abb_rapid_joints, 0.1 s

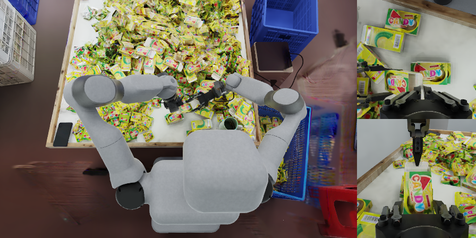R joints -154 -57 79 70 71 30 -58, 439 -8 66, -30 82 -49, 94 34 0, 55. L joints 113 71 -65 -108 -23 -10 37, 413 64 113, 3 -13 -99, -33 93 -13, 5. Camera 5 52 1214, 30 0 -95, -1 -100 0
T_ROB_R: MoveAbsJ [-153.9,-56.6,79.4,69.5,71.0,29.9,-57.9], vmax, fine, tool0;
T_ROB_R: g_MoveTo 55.1;
T_ROB_L: MoveAbsJ [112.9,70.9,-64.7,-107.9,-23.3,-10.3,37.0], vmax, fine, tool0;
T_ROB_L: g_MoveTo 4.8;

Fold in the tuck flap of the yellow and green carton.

T_ROB_R: g_MoveTo 14.6;
T_ROB_L: MoveAbsJ [113.7,70.7,-64.2,-107.9,-22.4,-10.0,36.3], vmax, fine, tool0;
T_ROB_L: g_MoveTo 2.0;
